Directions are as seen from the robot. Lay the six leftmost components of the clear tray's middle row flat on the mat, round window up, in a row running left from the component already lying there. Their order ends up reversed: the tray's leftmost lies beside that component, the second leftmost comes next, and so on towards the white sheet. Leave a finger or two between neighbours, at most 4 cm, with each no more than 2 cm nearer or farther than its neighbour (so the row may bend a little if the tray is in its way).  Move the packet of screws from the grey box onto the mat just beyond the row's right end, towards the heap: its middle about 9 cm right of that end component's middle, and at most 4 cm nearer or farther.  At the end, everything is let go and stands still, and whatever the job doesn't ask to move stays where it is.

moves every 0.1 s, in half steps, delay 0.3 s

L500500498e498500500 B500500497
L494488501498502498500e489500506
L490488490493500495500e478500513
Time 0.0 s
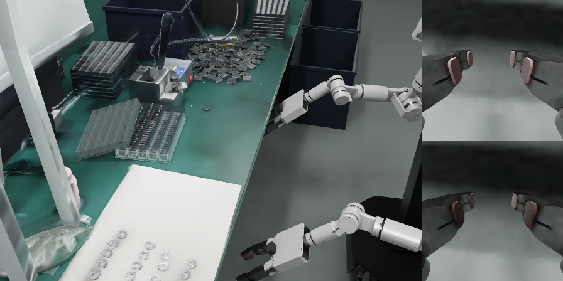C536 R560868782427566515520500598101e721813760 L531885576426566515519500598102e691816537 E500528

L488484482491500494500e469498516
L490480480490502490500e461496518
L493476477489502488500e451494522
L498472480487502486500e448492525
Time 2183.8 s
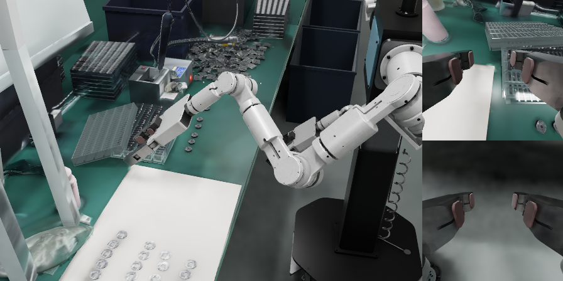C536 R576900771427567515519499598101e710772723 L434776613428568516519496598101e558740539 E500528

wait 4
L498502502
L496502503
hold
L498502500
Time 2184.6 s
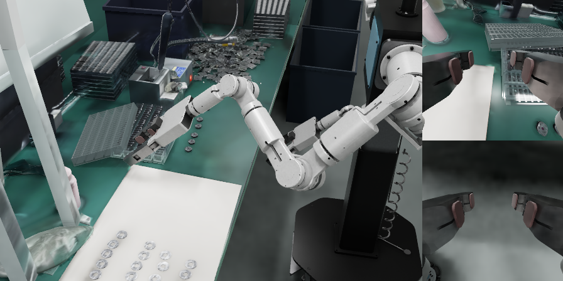C536 R576900771427567515519499598101e710772723 L434777614428567517519496598101e559742539 E500528

L496502501
hold
hold
hold
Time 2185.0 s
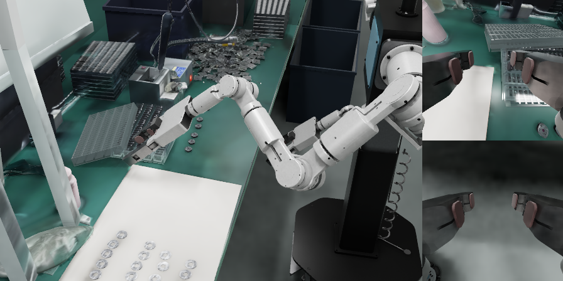C536 R576900771427567515519499598101e710772723 L434777614428567517519496598101e559742539 E500528

hold
hold
L498500500
L496502501
L496502501
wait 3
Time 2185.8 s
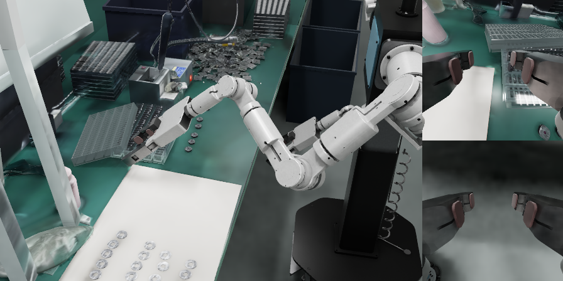C536 R576900771427567515519499598101e710772723 L433777614428567516519496598101e559741539 E500528

hold
L498496500
L498492500
L498488500
L500488500
L500486500
L500486500
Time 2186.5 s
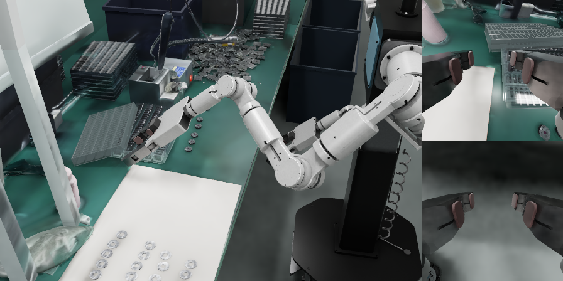C536 R576900771427567515519499598101e710772723 L433777614428568516519497598101e559741539 E500528

L500490500
hold
hold
hold
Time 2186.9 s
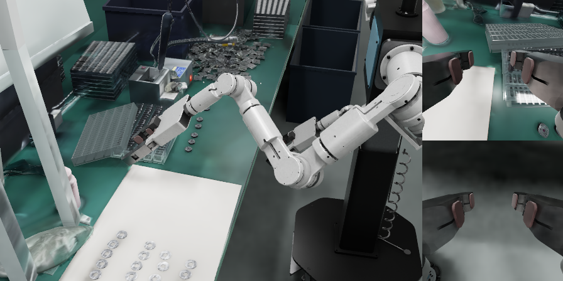C536 R576900771427567515519499598101e710772724 L433776613428568516519497598101e557738540 E500528

L505494505498500488500
L510490510495500474500
L504482509496500478500
L503488504497500484500
L502496502499502486500
L502496502499502486500
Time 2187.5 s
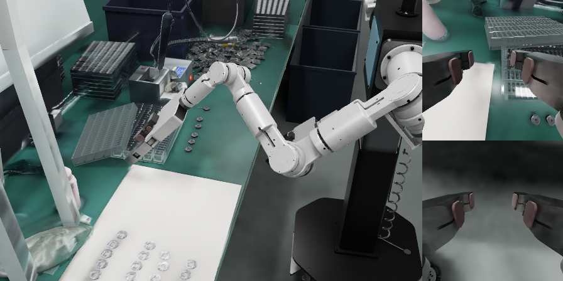C536 R576900770427567515519499598101e710772724 L435774615439578514519497598101e552729545 E500528

L502496500498500492500
L500496500
L502502500500500498500
L504506499
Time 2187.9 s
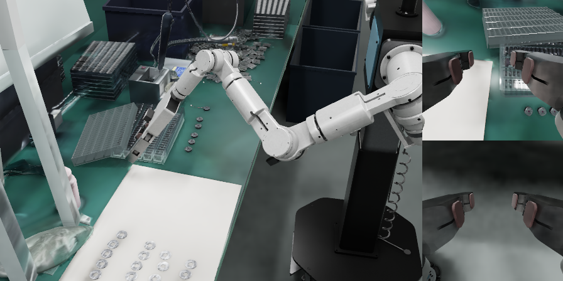C536 R576900771427567515519499598101e710772723 L436774615446583514520496598101e549722549 E500528

L504502499
L504504499500500498500
L504504499
hold
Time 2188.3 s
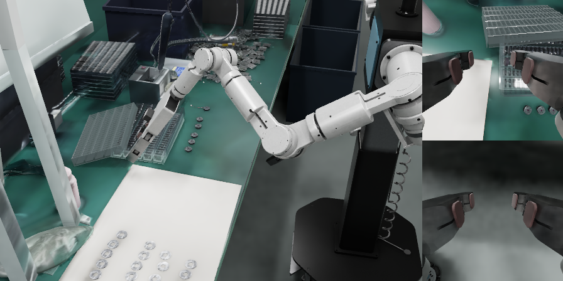C536 R576900771427567515519499598101e710772723 L437775615447583514520497598101e549721550 E500528

L500502500
L498504500e502506512
L498506500e504506511
L500504502
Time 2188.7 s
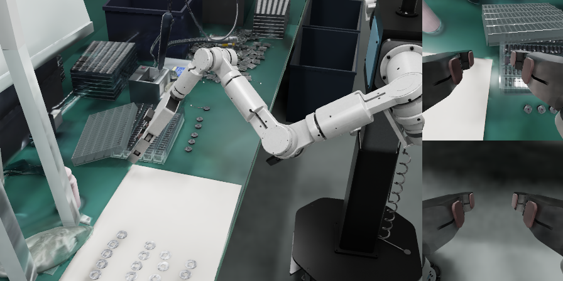C536 R576900771427567515519499598101e710772723 L437775615447584514520497598101e549721550 E500528

hold
hold
hold
L502500498
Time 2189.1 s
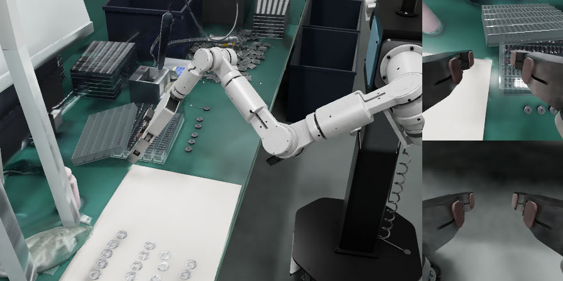C536 R576900771427567515519499598101e710772723 L437775615447584514520496598101e549722551 E500528

L501500496
L499498494
L499498494
L501498496
L502502498
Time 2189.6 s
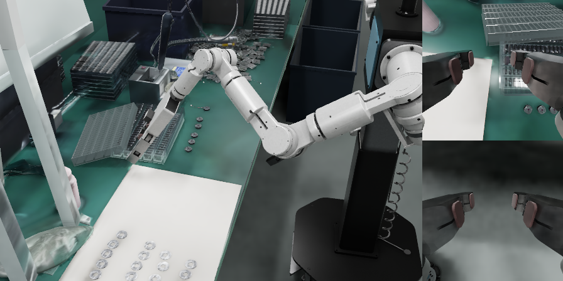C536 R576900771427567515519499598101e710772723 L437776614447584514520496598101e549722551 E500528

L500504500
L500506500
L500506500
L500504500
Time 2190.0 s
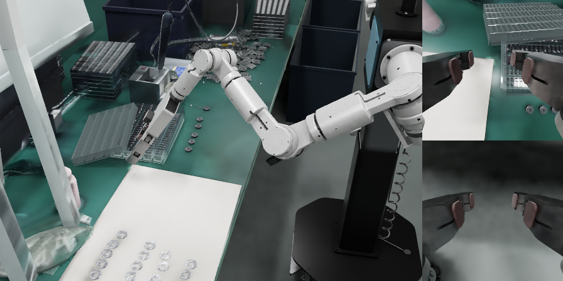C536 R576900771427567515519499598101e710772723 L437776614447584513520497598101e549722550 E500528

L500502498
hold
hold
hold
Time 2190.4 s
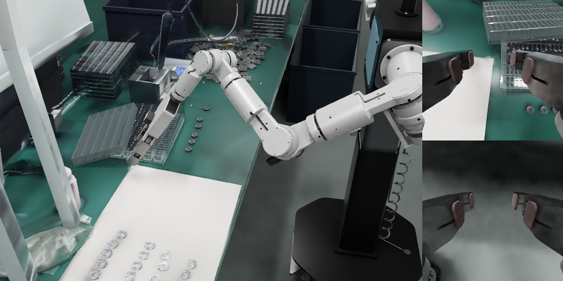C536 R576900771427567515519499598101e710772723 L437777614448584514520496598101e550723550 E500528

hold
L502502500
L502506500
L500504500
L500504500
L500504500
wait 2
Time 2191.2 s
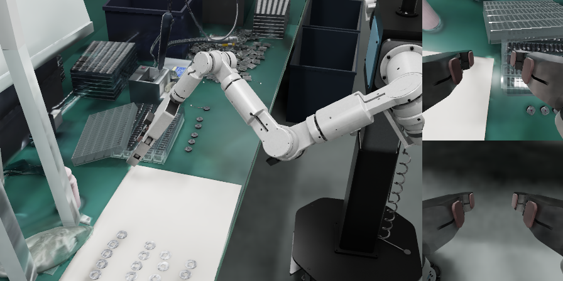C536 R576900771427567515519499598101e710772723 L437778614447584514520496598101e550723550 E500528

hold
hold
L500502502
L498502502
hold
L498502500
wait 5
L498502502
hold
hold
L498502498
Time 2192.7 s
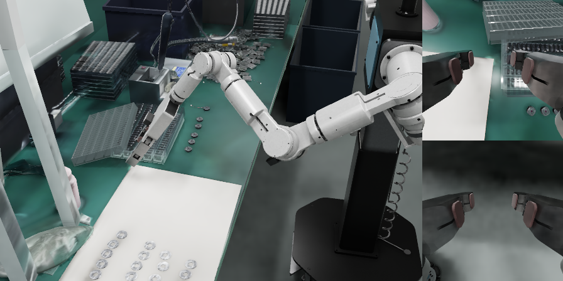C536 R576900771427567515519499598101e710772723 L437778614447584514520496598101e550723550 E500528

hold
hold
hold
hold
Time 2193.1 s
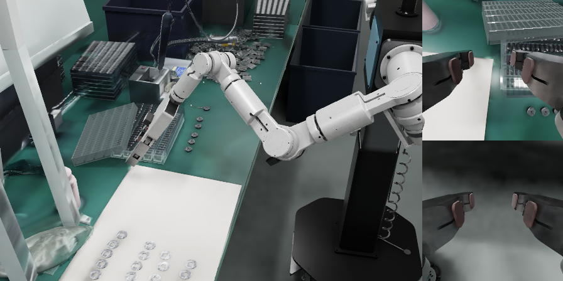C536 R576900771427567515519499598101e710772724 L436778614447584514520496598101e550723550 E500528

hold
hold
hold
L498502498
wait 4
L500500500
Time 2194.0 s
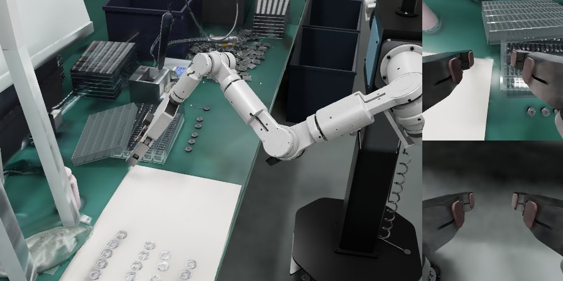C536 R576900770427567515519499598101e710772724 L436778614447584514520496598101e550723550 E500528

L498498500
hold
L498500500
hold
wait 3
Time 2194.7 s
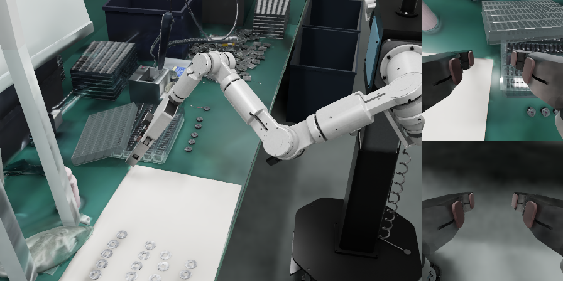C536 R576900770427567515519499598101e710772724 L436779614447584514520496598101e550723551 E500528

L498498500
L496498499
hold
L498498498
L498496498
L498498500
hold
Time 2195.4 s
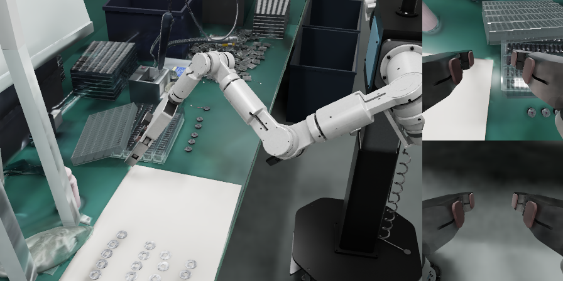C536 R576900770427567515519499598101e710772724 L436778614447584514520496598101e550722551 E500528

hold
hold
L498498500
L496498501
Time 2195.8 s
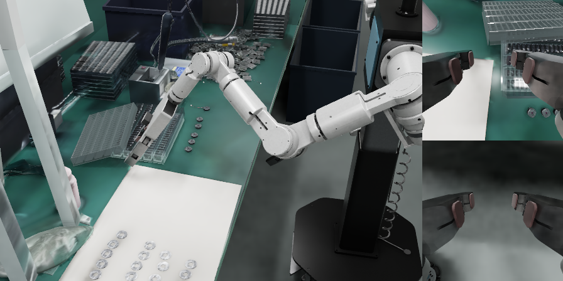C536 R576900770427567515519499598101e710772724 L435778614447584514520496598101e550722551 E500528

L496498501
L498498500
hold
hold
hold
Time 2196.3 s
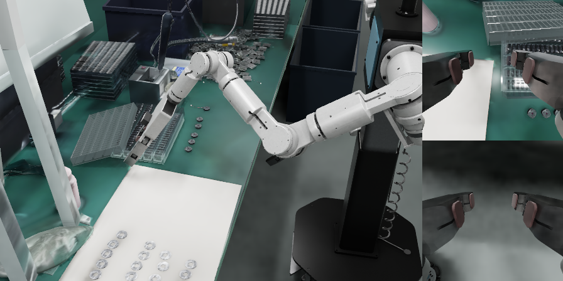C536 R576900770427567515519499598101e710772724 L435778614447584514520496598101e549721551 E500528

hold
L500498500
L498496500
L498496500
L498496500
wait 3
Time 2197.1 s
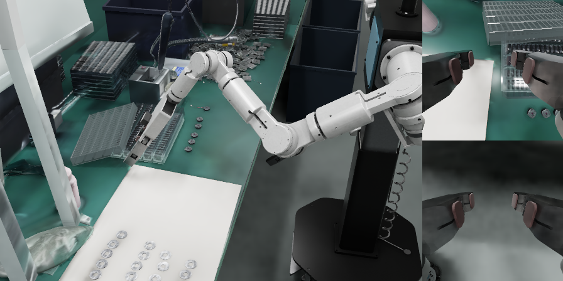C536 R576900770427567515519499598101e710772724 L435778614448584514520496598101e549721551 E500528

hold
L500500500500500498500
L498500500499500496500
L496498501
L498498500
hold
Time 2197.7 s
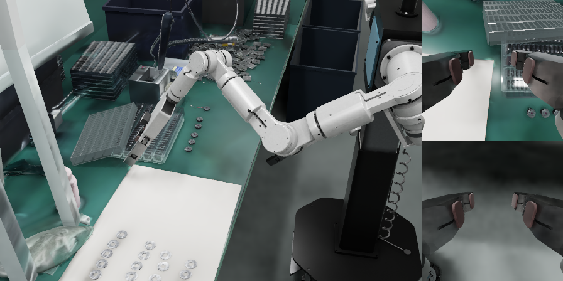C536 R576900770427567515519499598101e710772724 L435778614449585514520496598101e549720552 E500528

hold
hold
hold
hold
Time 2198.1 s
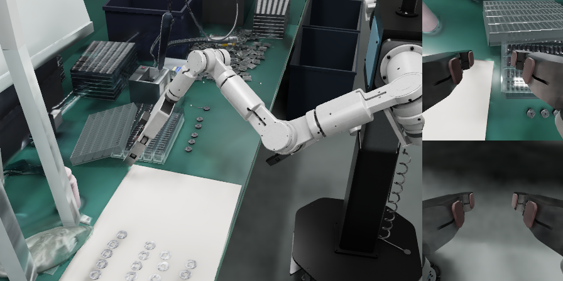C536 R576900771427567515519499598101e710772724 L434778614449585514520496598101e549719552 E500528

hold
L502496500
L502490500501500504500
L502488500
L504488499
L504494501
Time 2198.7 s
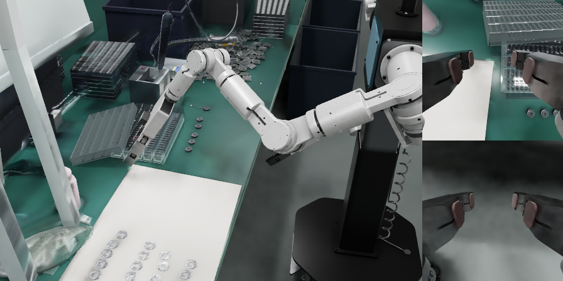C536 R576900771427567515519499598101e710772724 L434776614448584514520496598101e549719552 E500528

hold
hold
hold
hold
